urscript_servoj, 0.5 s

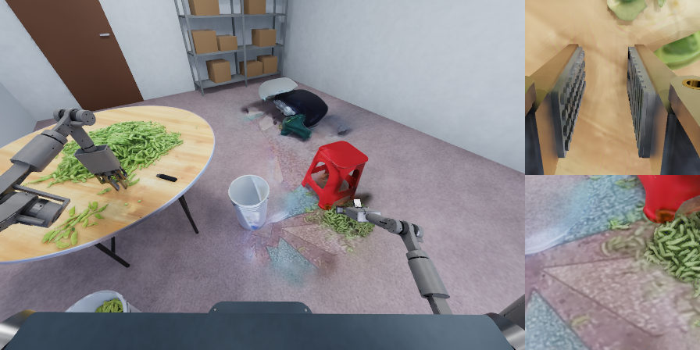R joints -98 96 111 -98 26 45 -13, 595 -426 624, 72 2 -69, 1 -100 -2, 81. L joints 37 62 -83 -51 -43 103 -25, 586 620 782, 0 0 -100, 33 -94 0, 21. Torso joints 15. Base. Camera 60 1 1371, 72 0 -70, 0 -100 1
servoj([-1.7152, 1.6842, 1.9414, -1.7024, 0.4582, 0.7852, -0.2302]) # right
rq_move(0) # right
servoj([0.6502, 1.0877, -1.4414, -0.8816, -0.7435, 1.7926, -0.4358]) # left
rq_move(189) # left
set_torso([0.015])
set_base([0.000, 0.000, 0.0000])

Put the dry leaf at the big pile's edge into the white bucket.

servoj([0.6175, 1.0997, -1.4258, -0.8388, -0.7381, 1.7889, -0.4203]) # left
rq_move(171) # left
set_base([0.000, 0.000, 0.0060])
